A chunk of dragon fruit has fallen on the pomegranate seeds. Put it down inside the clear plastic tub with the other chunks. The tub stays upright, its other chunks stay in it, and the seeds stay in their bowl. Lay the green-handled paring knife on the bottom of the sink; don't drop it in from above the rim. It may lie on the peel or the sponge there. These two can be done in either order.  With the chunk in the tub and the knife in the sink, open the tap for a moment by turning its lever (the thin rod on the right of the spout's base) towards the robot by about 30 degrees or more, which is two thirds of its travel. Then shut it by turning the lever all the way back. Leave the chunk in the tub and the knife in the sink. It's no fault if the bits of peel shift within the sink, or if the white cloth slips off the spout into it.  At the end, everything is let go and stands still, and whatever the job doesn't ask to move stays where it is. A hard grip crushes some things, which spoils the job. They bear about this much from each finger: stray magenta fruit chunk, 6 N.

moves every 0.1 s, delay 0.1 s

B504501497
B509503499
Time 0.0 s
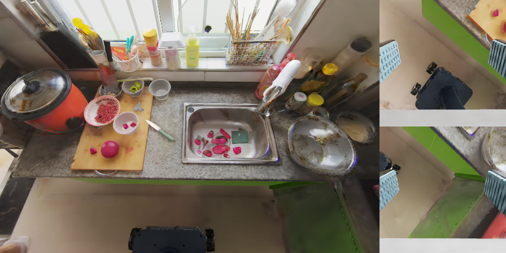C564 R590600227503596529577479560086 L342600229501596528578482560085 E500548

B514504499
B517506500
B518506500
B518506500
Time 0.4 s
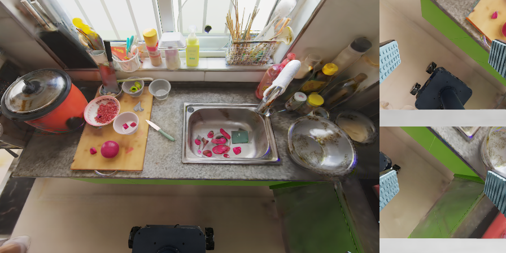C564 R589600230503596529577479560086 L341600232501596528578482560085 E500548

B518506500
B518506500
B518506500
B518506500
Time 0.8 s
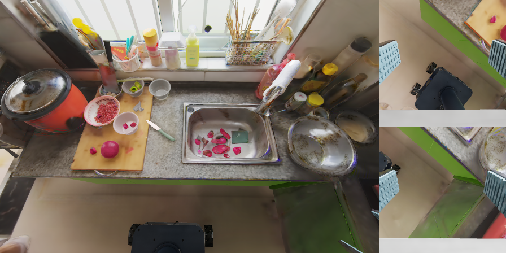C564 R588600236503596529577479560086 L340600237501596528578482560085 E500548

B518506500
B518506500
B519506500
B519506500
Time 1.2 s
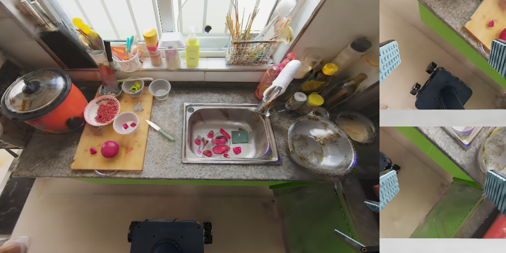C564 R586600240503596529577479560086 L338600241501596528578482560085 E500548

B519507500
B518507500
B518507500
B518506500
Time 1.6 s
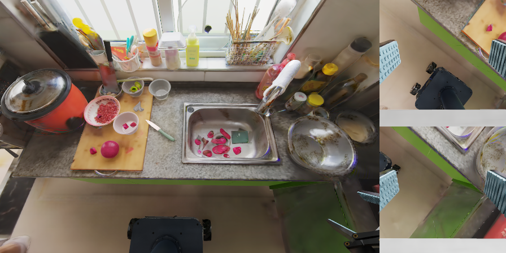C564 R584600245503596529577479560086 L337600246501596528578482560085 E500548

B518506500
B518506500
B518506500
B518506500
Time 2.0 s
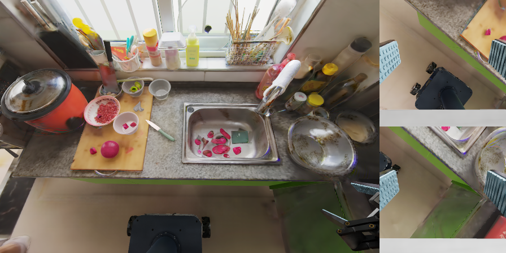C564 R583600250503596529577479560086 L335600251501596528578482560085 E500548

B518506500
B518506500
B518506500
B518506500
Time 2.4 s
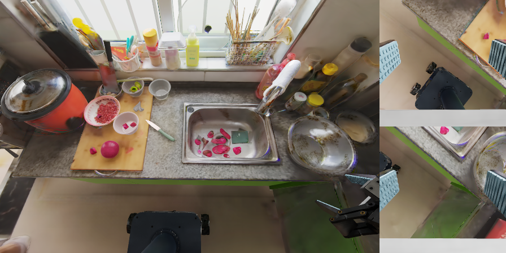C564 R582600254503596529577479560086 L334600255501596528578482560085 E500548

B518506500
B518506500
B518506500
B518506499
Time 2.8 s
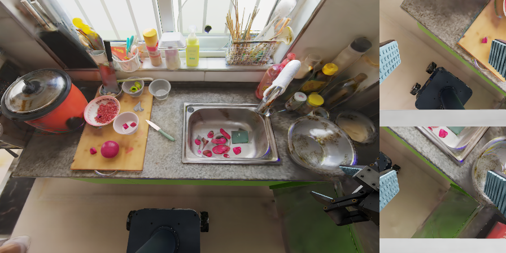C564 R580600259503596529577479560086 L333600260501596528578482560085 E500548

B518506500
B518506500
B519507500
B519507500
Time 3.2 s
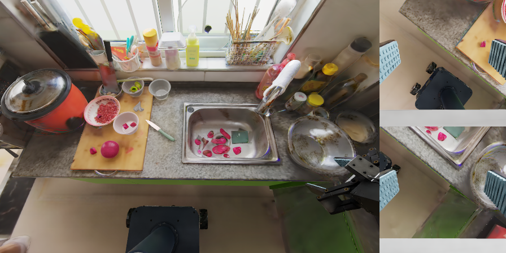C564 R579600263503596529577479560086 L331600264501596528578482560085 E500548

B519507500
B518506500
B518506500
B518506500
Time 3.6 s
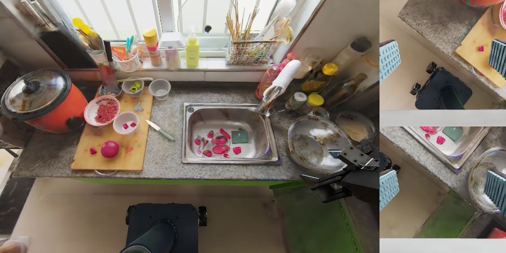C564 R577600268503596529577479560086 L330600269501596528578482560085 E500548

B518506500
B518506500
B518506500
B518506500
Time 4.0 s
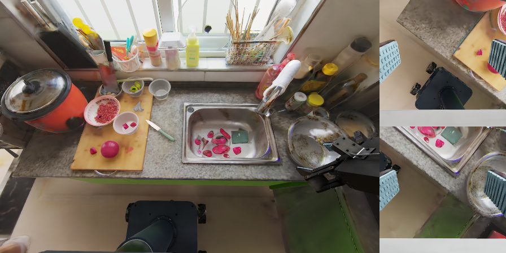C564 R576600272503596529577479560086 L328600273501596528578482560085 E500548

B518506499
B518506500
B518506500
B518506500
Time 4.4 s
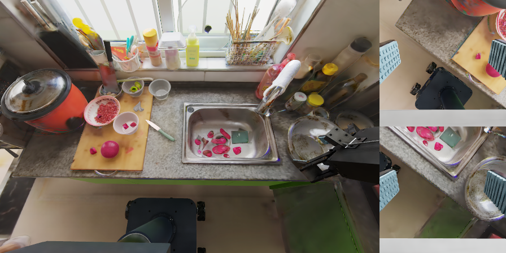C564 R575600277503596529577479560086 L327600278501596528578482560085 E500548

B518506500
B518506500
B518506500
B518506500
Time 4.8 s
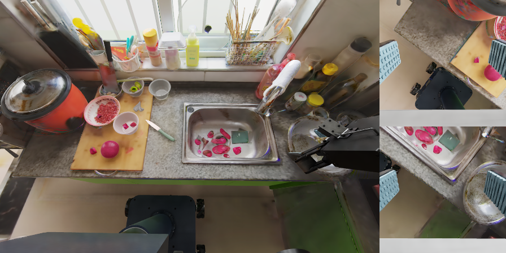C564 R573600282503596529577479560086 L325600283501596528578482560085 E500548

B518507500
B519507500
B514505500
B509503500
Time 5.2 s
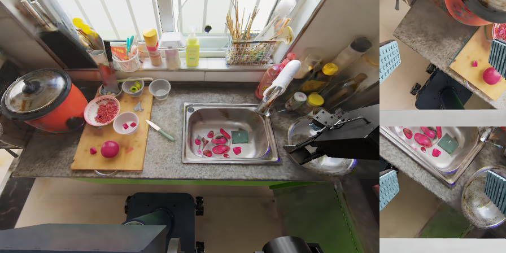C564 R572600286503596529577479560086 L324600287501596528578482560085 E500548

hold
hold
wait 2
L500500502
L501500508499498500500
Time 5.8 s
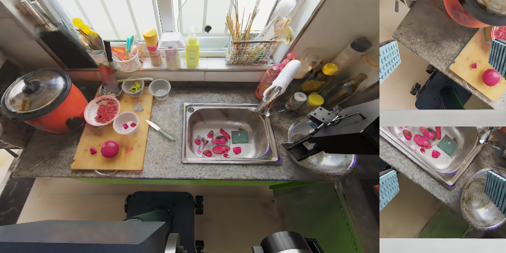C564 R571600287503596529577479560086 L324600288501596528578482560085 E500548

L504500515498495501500
L507502523497494502500
L511504530496493502500
L516507536495492502500
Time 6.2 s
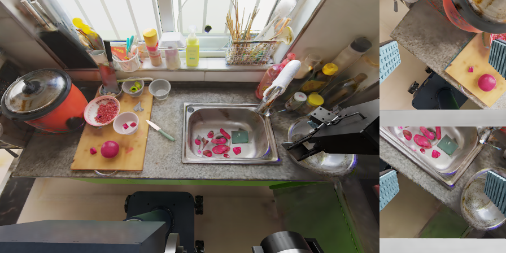C564 R571600287503596529577479560086 L327600297497597523572486568085 E500548

L522513540495492502500
L528519542495491503500
L535526544495491503500
L543533543495492502500
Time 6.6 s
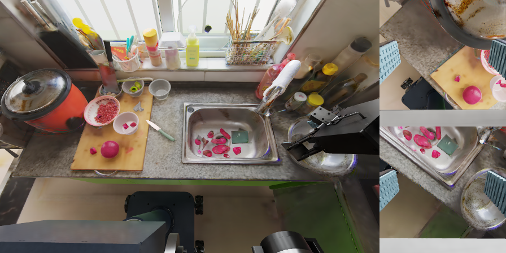C564 R571600287503596529577479560086 L338608315491598515562493578085 E500548

L549540539495492502500
L553546533496493502500
L556549526496494502500
L555550520496494501500
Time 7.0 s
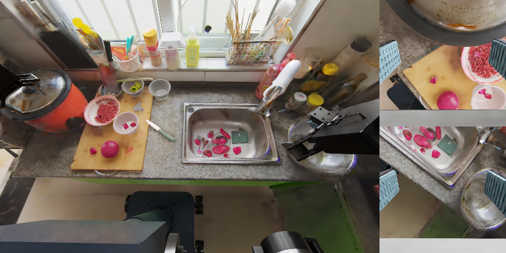C564 R571600287503596529577479560086 L360626330488599508552500586085 E500548

L553549512496495500500
L548544506497496500500
L541537502498497500500
L531528500
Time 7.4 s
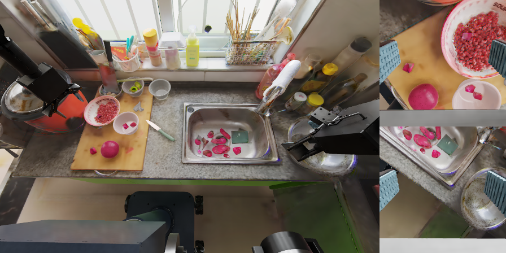C564 R572600287503596529577479560086 L380644333487599503545504589085 E500548

L518516499499499500500
L507506499
L502501500
hold
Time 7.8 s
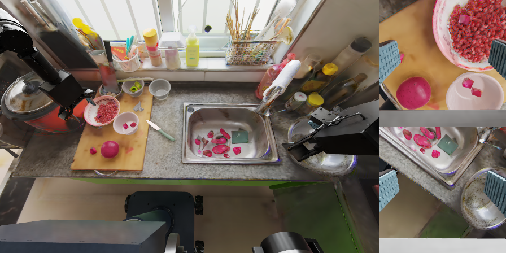C564 R572600287503596529577479560086 L385648333487599502545504589085 E500548

hold
hold
L499505503501492500460
L498510506502485500460
L498512507502483500460
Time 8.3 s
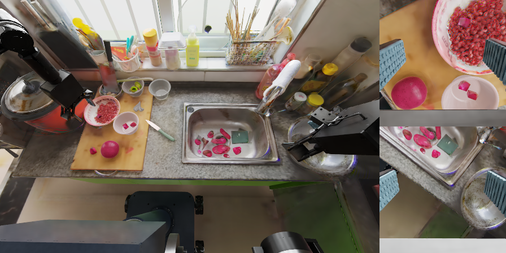C564 R572600287503596529577479560086 L384650334487599502537503593068 E500548

L498511507502483500472
L498511507502483500492
L498511507503483500500
L498512507503483500500
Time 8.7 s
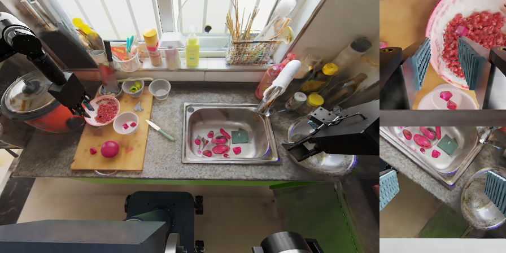C564 R572600287503596529577479560086 L383655337486599501507500600029 E500548

L499512506502483500500
L499511506502483500500
L498511507502483500500
L498511507502483500500
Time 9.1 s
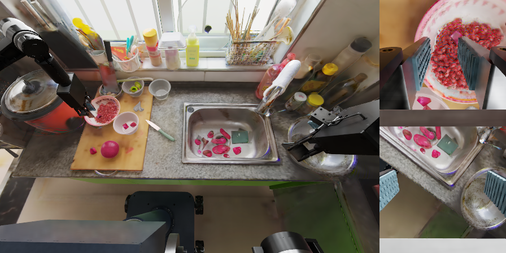C564 R572600287503596529577479560086 L383659340486599501484497599029 E500548

L499511507503482501500
L498512506503482501500
L498512506502483500500
L498512506502483500500
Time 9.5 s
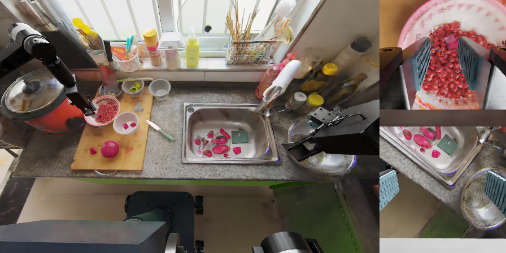C564 R572600287503596529577479560086 L381664343485599501455493589029 E500548

L499512505503483500500
L499512505503483500500
L498513504502483500500
L498513503502484500500
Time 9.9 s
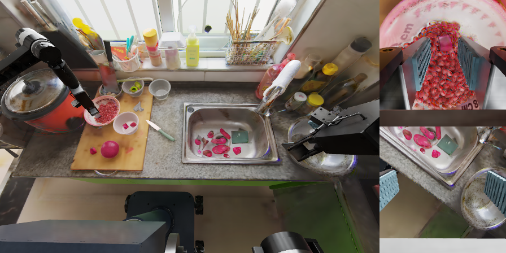C564 R572600287503596529577479560086 L381669345485599500433489573029 E500548

L498512503502485500500
L498513502501492500500
L498513502
L498511501
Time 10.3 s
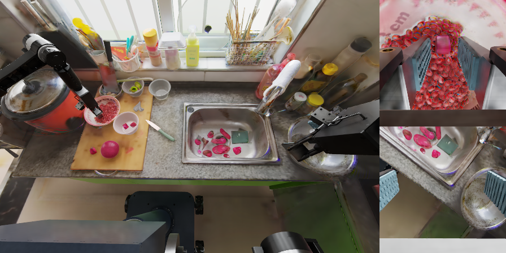C564 R572600287503596529577479560086 L380674346485599500424488563029 E500548

L498509500
L499505500500500500484
L500501500500500500484
L500500500500500500489
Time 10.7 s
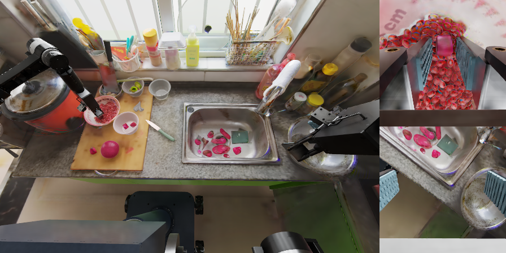C564 R572600287503596529577479560086 L380677346485599500424488564011 E500548

hold
hold
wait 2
L505488499500498500500
L511475497500497499500
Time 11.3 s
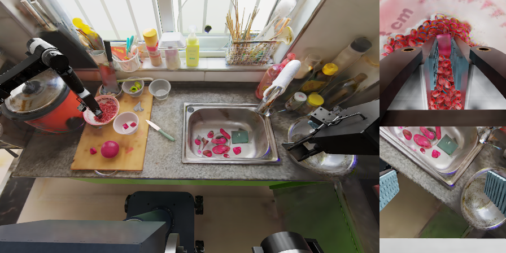C564 R572600287503596529577479560086 L379676346484599500423488563012 E500548

L522471491501492498500
L531473485501487497500
L536474484501486497500
L536474484501486497500
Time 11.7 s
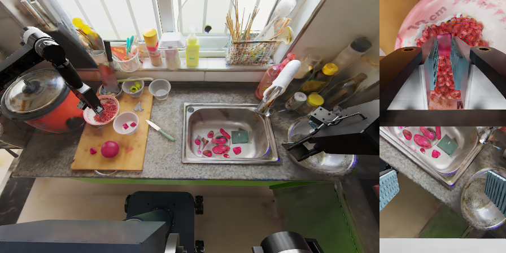C564 R572600287503596529577479560086 L391664341488599499413490548012 E500548

L534476484501486497500
L534475484501486497500
L527480487501489498500
L522484490501492499500
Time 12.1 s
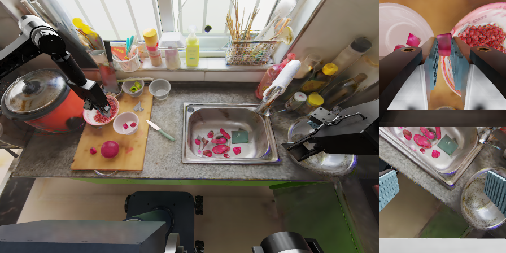C564 R572600287503596529577479560086 L403655335492600498405493530012 E500548

L512492495501496499500
L504498498
hold
hold
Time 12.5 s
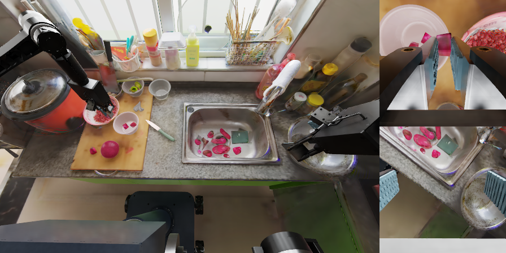C564 R572600287503596529577479560086 L408652333493600499404494526012 E500548

hold
L504504499500497500500
L507508497500495499500
L508510496500495499500
L508510496500495499500
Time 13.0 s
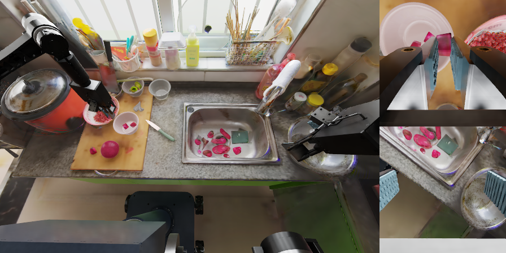C564 R572600287503596529577479560086 L410654332494600499402494521012 E500548

L508510497501495499500
L508510497501495499500
L507510496500495499500
L507511497500494499500
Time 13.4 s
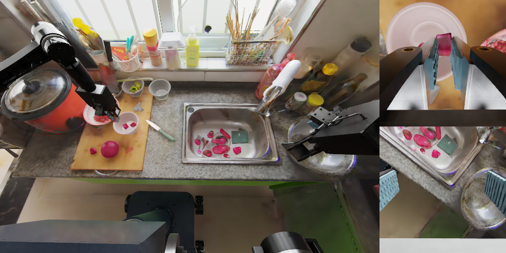C564 R572600287503596529577479560086 L414658330496600498401497512012 E500548

L507511497500494499500
L506511497500495499500
L505512497501495499500
L505512498501495499500
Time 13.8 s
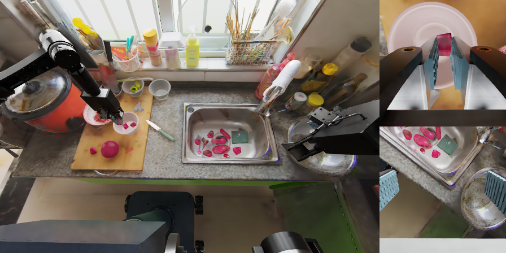C564 R572600287503596529577479560086 L416662329498600499400498504012 E500548

L505512498500495499500
L505512498500495499500
L504513498500495499500
L503513499500494499500
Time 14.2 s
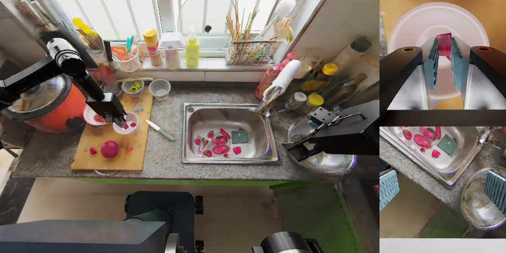C564 R572600287503596529577479560086 L419668328500600499400500495012 E500548

L503513499500496499500
L503513499501498500500
L502513499
L502513499
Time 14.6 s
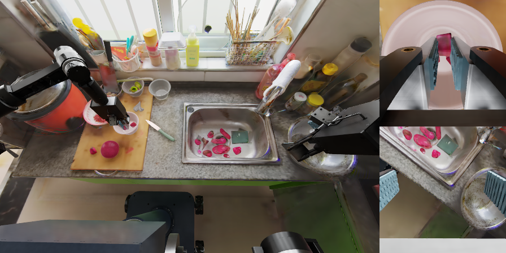C564 R572600287503596529577479560086 L420673328500600500400500490012 E500548

L501513499
L501513499
L500511500
L500509500
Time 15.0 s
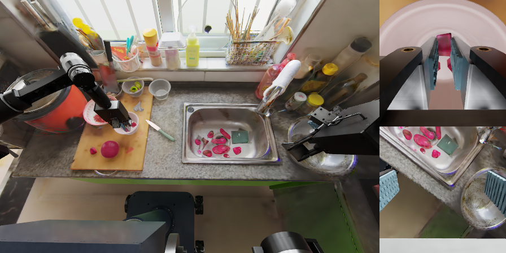C564 R572600287503596529577479560086 L420678327500600500400500491012 E500548

L500505500500500500514
L500501500500500500514
L500500500500500500511
hold
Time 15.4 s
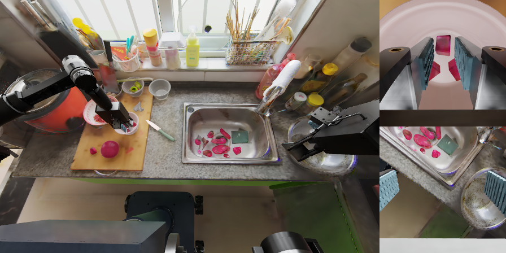C564 R572600287503596529577479560086 L420680327500600500400500490024 E500548

R491492500500500500464 L500485500
R482484500500500500464 L500469500
R474478500500499500472 L495458496500500500507
R471475500500499500492 L490455492500500500507
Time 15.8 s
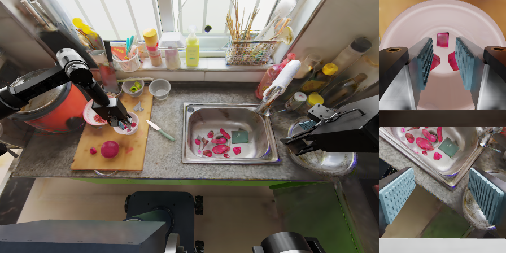C564 R565594287502595530578480559043 L420669327500600500400500491025 E500548

R469473500500499499508 L479458485500500500518
R469473500500500499505 L472463479500500500515
R474478500 L475472482500500500518
R481483500 L481479486500500500511
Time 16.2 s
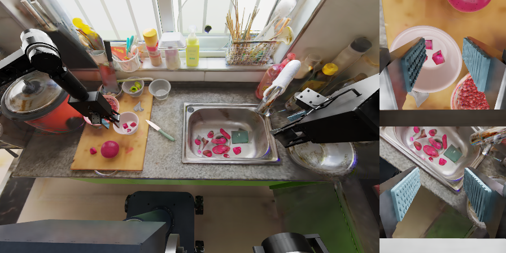C564 R553584287502595530578480559048 L410653320500600500400500491043 E500548

R490491500 L489488492500500500507
R497498500 L496497499
hold
hold
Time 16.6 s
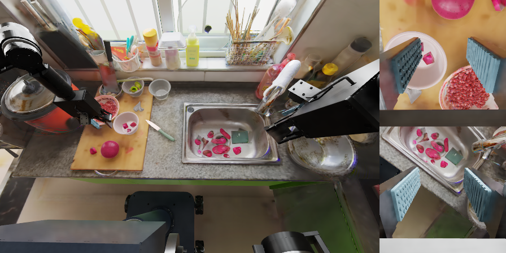C564 R550581287503595530578479560048 L407650318500600500400500490048 E500548

hold
R498501503
R494503511499500499500
R488506523498499499500
R481512533497499499500
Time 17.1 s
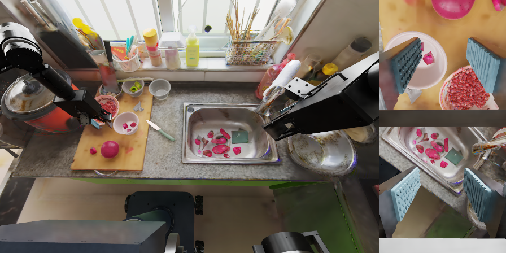C564 R548582292503596528577480560048 L407650318500600500400500491048 E500548

R474520542495499498500
R467530549494498497500
R459541553494497497500
R450553553494496497500
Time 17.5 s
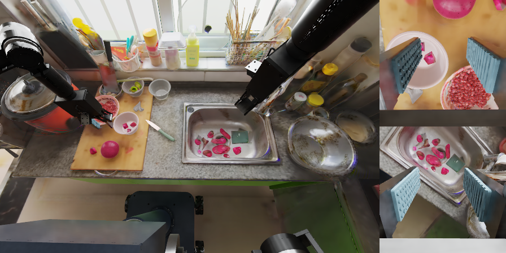C564 R535594312506598521576482563048 L408650318500600500400500491048 E500548

R443565548493496498500
R437575541493495498500
R432583532493493499500
R429588519493493500500
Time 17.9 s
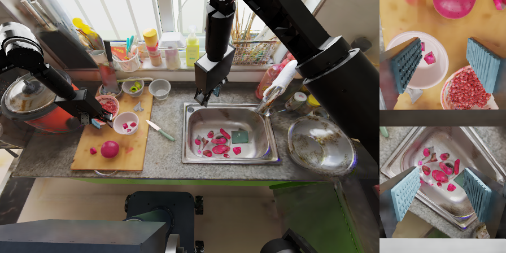C564 R510623331506599513571487569048 L408650318500600500400500491048 E500548

R428588507494493501500
R429585495494493501500
R436576487494494502500
R441567481495494503500
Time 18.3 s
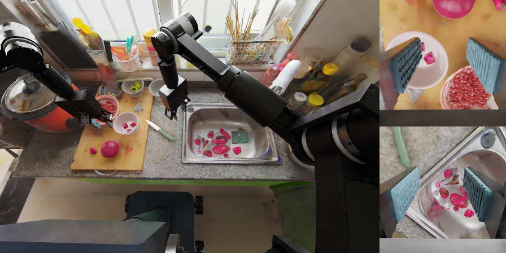C564 R480658331503600505564494577048 L408650318500600500400500491048 E500548

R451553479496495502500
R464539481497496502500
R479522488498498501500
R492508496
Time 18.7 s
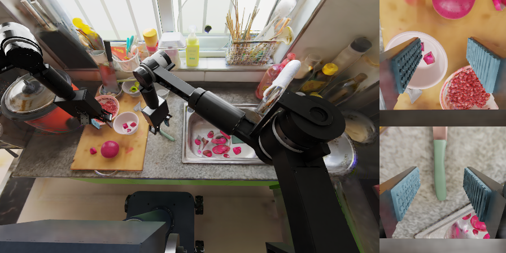C564 R465674325500600501560499580048 L407650318500600500400500491048 E500548

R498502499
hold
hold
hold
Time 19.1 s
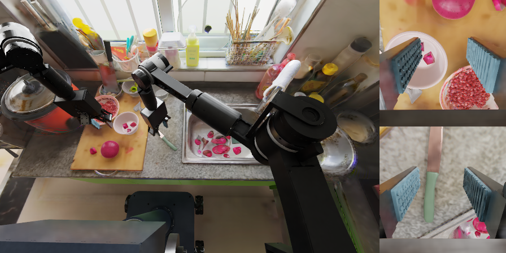C564 R464675325500600500560500580048 L407650318500600500400500491048 E500548

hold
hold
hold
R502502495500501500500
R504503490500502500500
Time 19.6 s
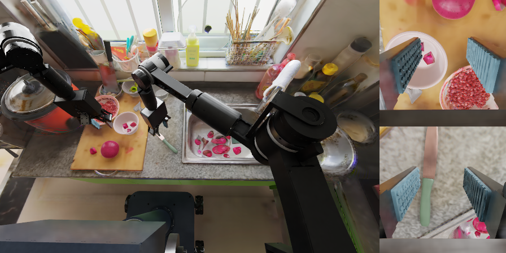C564 R464675324500600500560499580048 L407650318500600500400500491048 E500548

R506504488500502500500
R506504489500502500500
R506504489500503500500
R506504489
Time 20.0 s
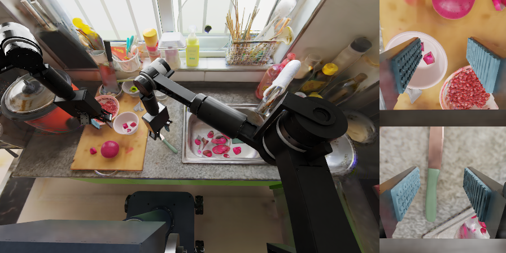C564 R467677319500600500563499577048 L407650318500600500400500491048 E500548

R507504489500502500500
R506504489500503501500
R505507490500503501500
R505509491500503500500
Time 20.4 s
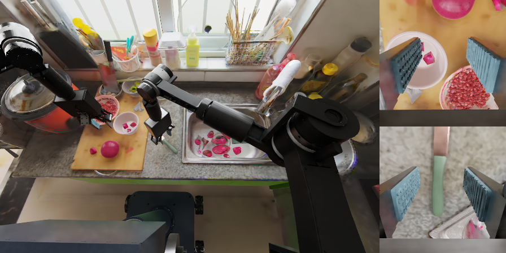C564 R469679314500600500566500575048 L407650318500600500400500491048 E500548

R504511493
R502512496500502500500
R501514498
R500514500
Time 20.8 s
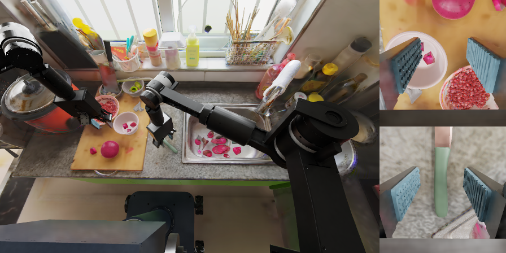C564 R470684312500600500569500573048 L407650318500600500400500491048 E500548

R500512500
R500509500
R500505500500499500461
R500502500500499500461
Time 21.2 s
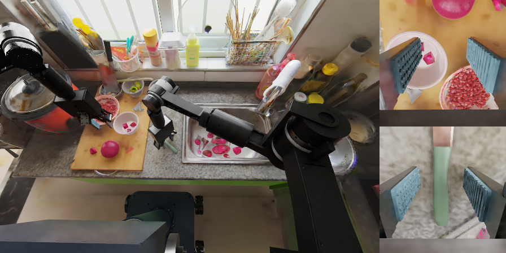C564 R470687312500600500568500573039 L407650318500600500400500491048 E500548

R500501500500500500471
R500500500500500500491
R500500500500500500491
R500500500500500500491
